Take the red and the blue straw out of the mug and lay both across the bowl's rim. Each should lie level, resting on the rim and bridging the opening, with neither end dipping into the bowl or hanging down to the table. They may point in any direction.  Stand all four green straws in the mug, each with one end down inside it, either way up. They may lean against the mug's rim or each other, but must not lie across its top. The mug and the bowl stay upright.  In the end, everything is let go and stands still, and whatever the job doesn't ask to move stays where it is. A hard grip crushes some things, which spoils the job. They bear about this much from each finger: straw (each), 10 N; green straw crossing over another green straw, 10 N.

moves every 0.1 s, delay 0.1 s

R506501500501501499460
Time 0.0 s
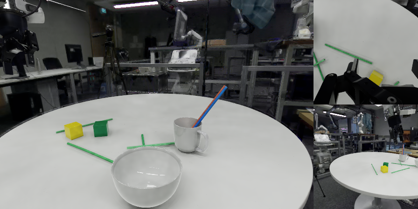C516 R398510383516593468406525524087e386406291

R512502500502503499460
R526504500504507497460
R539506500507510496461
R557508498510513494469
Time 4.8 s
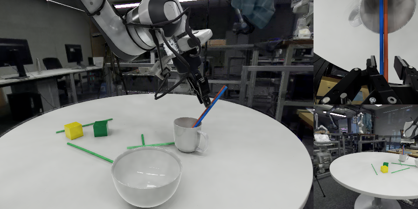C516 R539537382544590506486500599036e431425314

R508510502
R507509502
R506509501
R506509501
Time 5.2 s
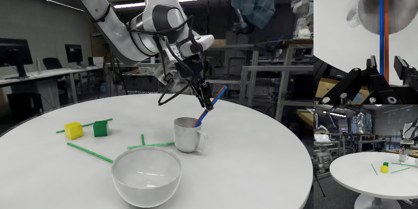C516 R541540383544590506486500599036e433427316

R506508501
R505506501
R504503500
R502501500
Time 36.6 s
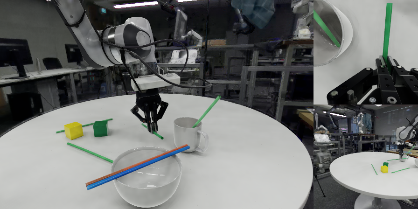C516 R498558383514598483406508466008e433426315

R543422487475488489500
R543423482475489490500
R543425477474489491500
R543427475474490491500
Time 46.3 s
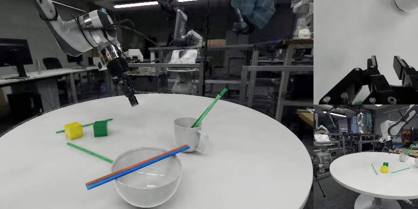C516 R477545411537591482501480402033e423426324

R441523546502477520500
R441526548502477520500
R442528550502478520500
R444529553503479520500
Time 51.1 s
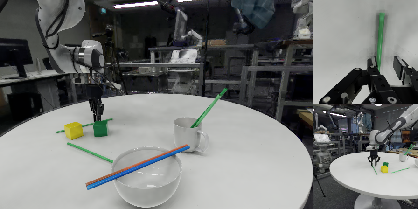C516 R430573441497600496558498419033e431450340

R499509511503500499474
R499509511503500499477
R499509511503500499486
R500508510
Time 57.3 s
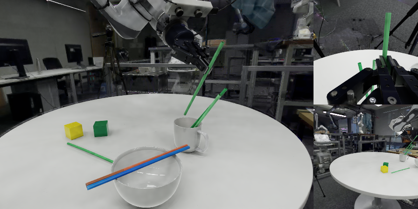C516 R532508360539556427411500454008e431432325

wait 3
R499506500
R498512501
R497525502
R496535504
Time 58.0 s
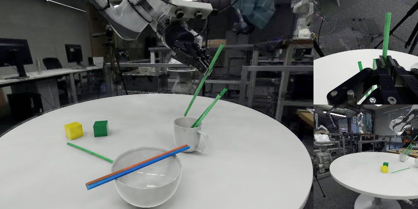C516 R532509360538556426411500454008e432433325

R496543505
R496544505
R498534505
R499529505
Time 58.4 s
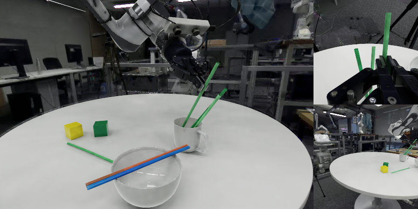C516 R531520361537555425411499455008e434437328

R499523505502498499500
R499520505502498498500
R499518505502498498500
R499516504502497499500
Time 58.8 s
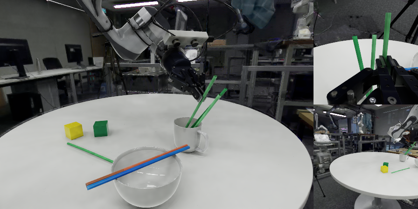C516 R530527361537555425411499455008e435440329

R499514504501497499500
R499513503
R499513503
R499513503
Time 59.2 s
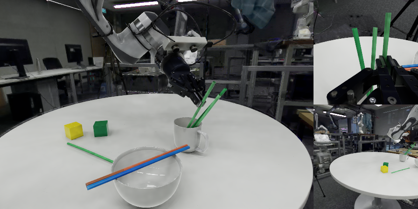C516 R530531362537555425411499455008e436442330

R500512503
R500508503
R500505502
R500503502502498499516
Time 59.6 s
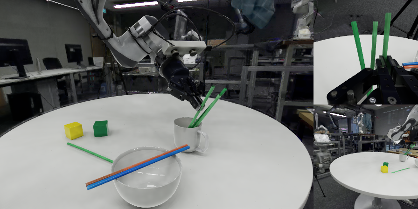C516 R530533362537555425411499455008e436442331

R500503502502498499516
R500503502502498499514
R500502501501499499505
hold
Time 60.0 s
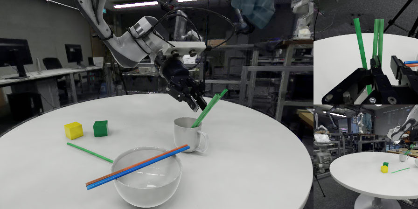C516 R530534363538555426411500454024e436443331

R499499498
R499499498
R499498498
R499498498
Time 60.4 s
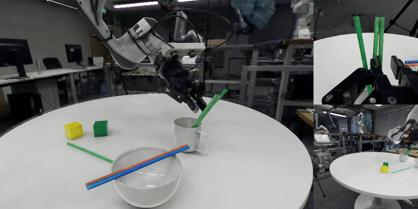C516 R530535363539555426411500454024e436442331

R499497499
R499498500
hold
hold
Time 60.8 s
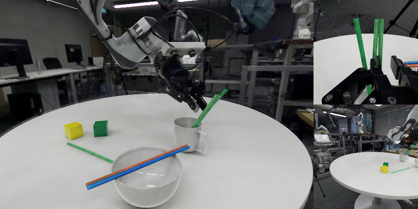C516 R530534363539555426411501454024e435442331

hold
hold
R496497502503499502510
R494493504505498504510
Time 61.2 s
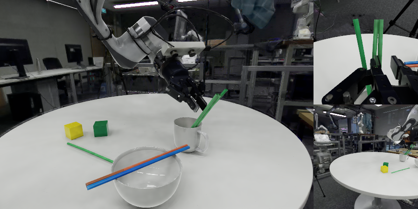C516 R530534363539555426412501453025e435441331

R483492506509496509508
R473491506513493514500
R457497505519490519500
R445503503522488523500
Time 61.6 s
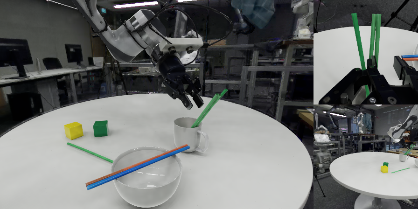C516 R526533366538564433413499450034e433436327

R435509499524487525500
R429514496525486525500
R427519495525486524500
R426522494524486523500
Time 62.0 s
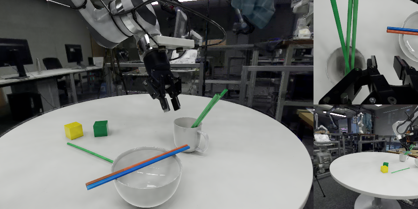C516 R508537369526586457421493440034e427423315

R427525494524486522500
R428526496523486522500
R429528497523486521500
R431529498523486520500
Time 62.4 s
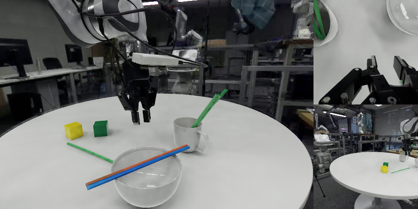C516 R486547368506598482430492429034e420415305

R435532500522486518500
R438535501521487516500
R449536503517489513500
R459536506515490510500
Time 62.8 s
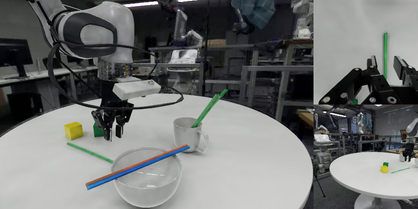C516 R465559367487599503439495421034e418413302

R475530510511492507500
R486526513508493505500
R496516515506495504500
R501508516505496503500
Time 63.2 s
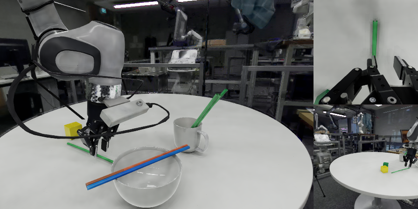C516 R455568365481598511443498418034e421414302

R503502516504497502500
R504498517504497501500
R504497518504497501500
R504498516503497501500
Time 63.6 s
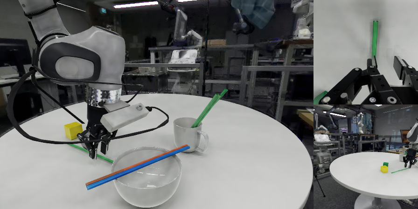C516 R455569366480597512444498417034e423416303

R503500511502498502500
R502501506
R500502501
R498501499
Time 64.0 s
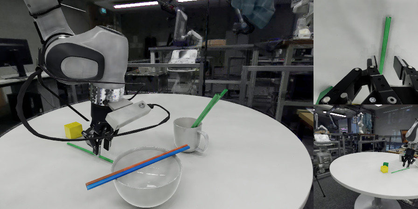C516 R456569370479597514445501416034e425417303

R497499498
R497498498
R498497499
R499497499
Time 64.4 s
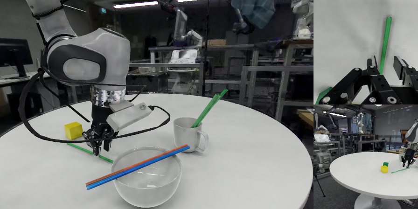C516 R456570370478596514446500416034e426417303

R500498498
R500498498
R500498498
R500498498
R500498498
R500498498
R500499498
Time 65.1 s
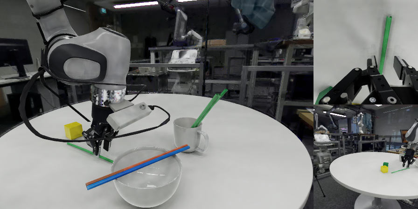C516 R456569370477596514446499416034e426417303

R499499498
R499500498
R499501498
R499501498
hold
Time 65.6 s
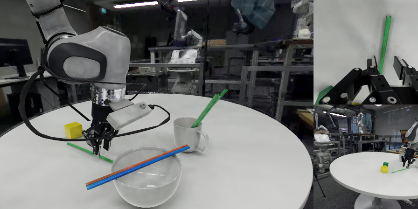C516 R456569370478596514446499416034e425417303

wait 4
R500503501
R500505501
R499509502
R499511503
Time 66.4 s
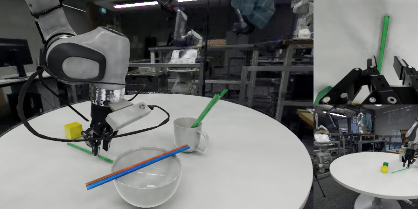C516 R455569369477596513446499416034e425417303

R499514504
R500515505
R500517506
R500517507
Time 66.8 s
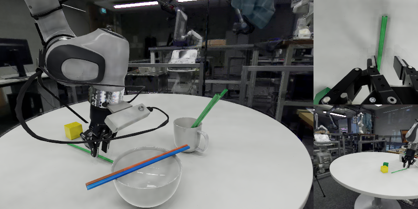C516 R455570369477596513446498416034e426417303

R501515507
R502513506
R503510506501501498473
R503509506501500498473
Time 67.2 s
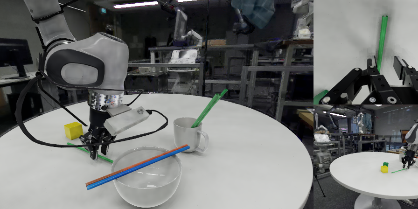C516 R454572369477596513445498416031e427418304

R503509506501500498476
R502509505500500499485
R501508504500500499495
R500507503
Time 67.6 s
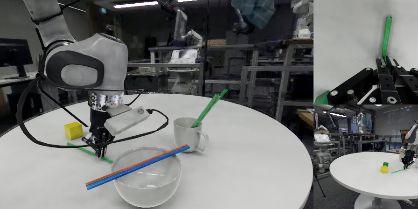C516 R455573370478597514445500416007e428418304

R501506503
R501504502
R501502502
R501501502
